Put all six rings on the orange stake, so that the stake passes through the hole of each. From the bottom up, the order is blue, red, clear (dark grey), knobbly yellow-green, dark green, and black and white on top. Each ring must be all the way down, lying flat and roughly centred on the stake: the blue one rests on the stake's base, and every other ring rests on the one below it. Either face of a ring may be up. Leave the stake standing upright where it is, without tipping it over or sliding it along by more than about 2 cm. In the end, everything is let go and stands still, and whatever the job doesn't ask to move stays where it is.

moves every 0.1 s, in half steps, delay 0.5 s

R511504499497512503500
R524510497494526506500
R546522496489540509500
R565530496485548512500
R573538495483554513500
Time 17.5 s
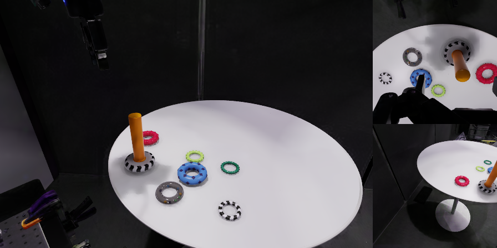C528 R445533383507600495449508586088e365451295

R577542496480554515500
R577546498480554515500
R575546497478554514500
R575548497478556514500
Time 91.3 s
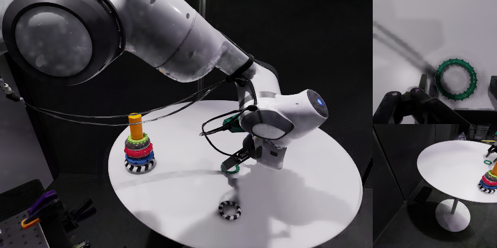C528 R535615392463581545578501562082e458505330

R506510506500500494500
R507510504500500494500
R507510504500500494500
R507510504500500494500
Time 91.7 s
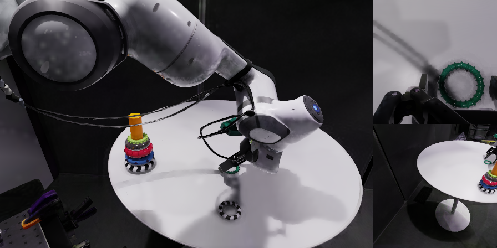C528 R533618393461581545578503563082e458507331

R505508504500500494500
R501506503
hold
R496500499
R497498497500500500464
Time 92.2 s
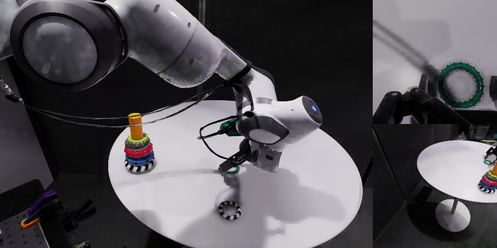C528 R533618394462581545578502563082e458507331

R497496497500502500464
R499496497500502500467
R498494499500502500478
R496496499499500502482
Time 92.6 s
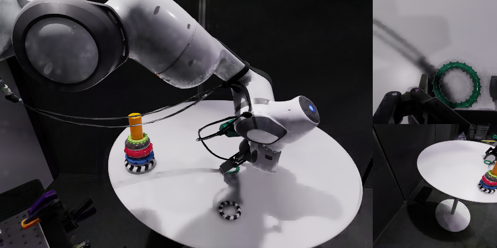C528 R534619395464582545578500563082e458507332

R496496499499500502482
R496496501499500502482
R496496501
R496496501
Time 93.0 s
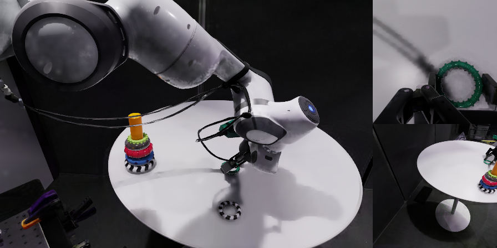C528 R534620394464582545578500563064e458507332

R497496501
R497496501
R493484502
R487472502
R470446503
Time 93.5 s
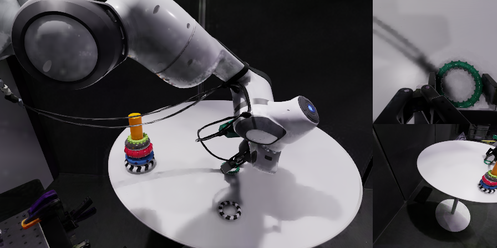C528 R534620394464582544578500563064e458506332

R454426504
R431400504
R412382504
R395374505
R385372504
R377378503
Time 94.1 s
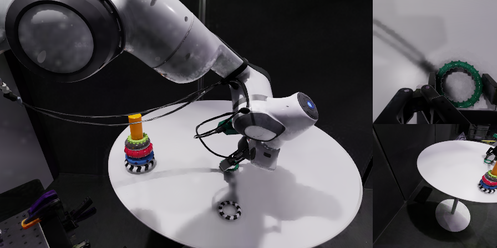C528 R532616395464582544578500563064e456503332

R374384504
R372392506499504496490
R371398508499504496490
R367406508497504495490
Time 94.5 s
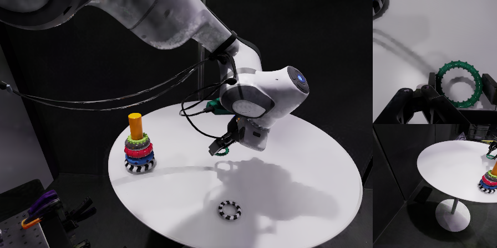C528 R522600396462581545577501564064e448487331

R366410510497504495490
R379426510498504493490
R391440510498504493490
R404452508498504493490
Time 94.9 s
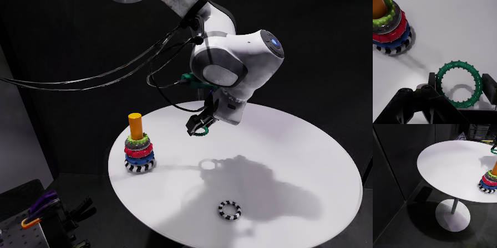C528 R504583398461581545577502564064e434469328

R436468508498504493490
R439480511498504493490
R442488515500504494490
R442492516500504494490
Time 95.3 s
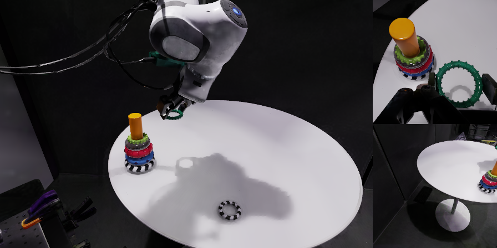C528 R484570399461581544577502564064e417457324

R448492516500504494490
R463490515498502493490
R473494516498502493490
R484496518498502493490
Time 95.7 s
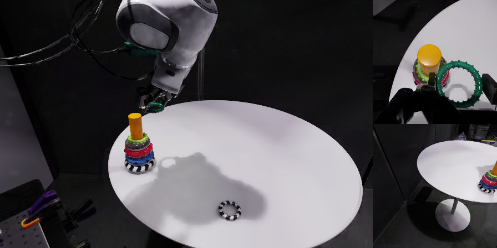C528 R471565399461581544577502564064e406452320

R487500519500504494490
R492502518500504494490
R496500520500502494490
R496500520500502494490
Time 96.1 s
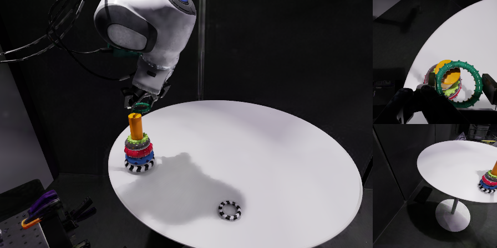C528 R461566399461581545577502563064e399450318

R497498520500500494490
R499498521500500494490
R506494521500500494490
R510492520500500494490
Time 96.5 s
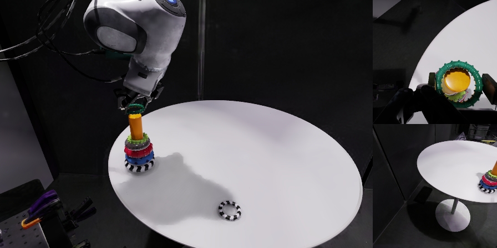C528 R457567399462581545578502563064e397450317

R515490520500502494490
R516490520500502494490
R516490520500502494490
R516490520500500494490
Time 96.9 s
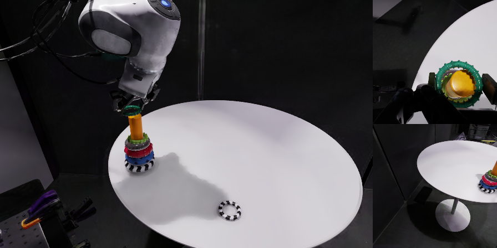C528 R455568399461581544578503563064e395449317

R513490519
R512492515
R511494510
R509498503
R506502500
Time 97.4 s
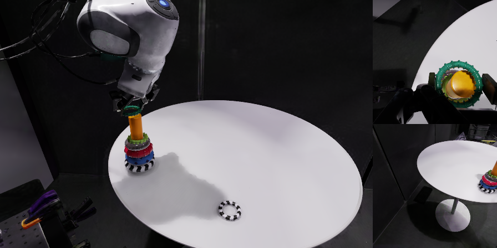C528 R455568400462581544578502563064e395449317

R503506497
R503506497
R501506496
R501506498
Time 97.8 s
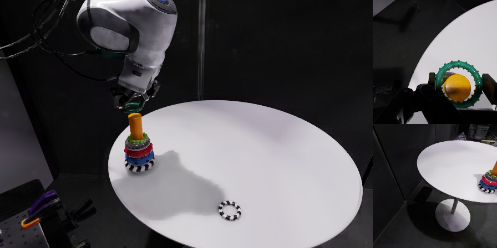C528 R456566402464582545578500562064e395449317

R500504500
hold
hold
hold
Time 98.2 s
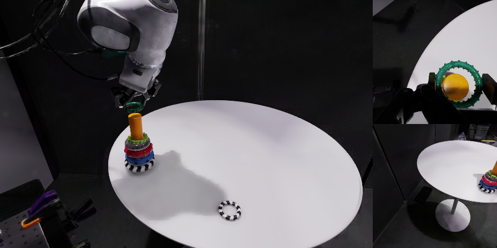C528 R456566402464582545578500562064e395449317

hold
hold
hold
hold
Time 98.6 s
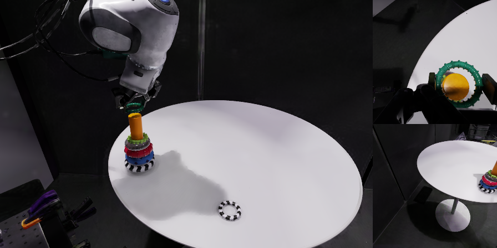C528 R456567402464582545578500562064e395449317

hold
hold
R499504497
R499506497
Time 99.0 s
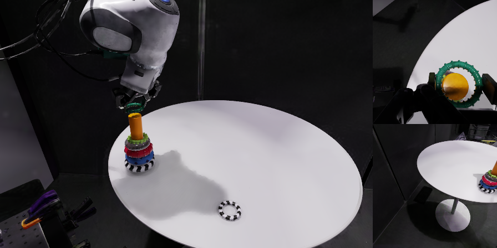C528 R456567402464582545578500563064e396450317

R499512497
R498518499
R498516499
R500512500
R500508500
R502506501
R502504501
R502504501
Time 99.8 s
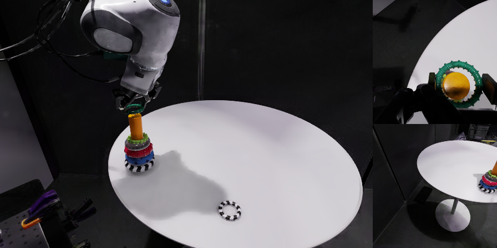C528 R456568402463582544578501563064e396450317

R502508501
R502512501
R502518501
R504522501
R501522503
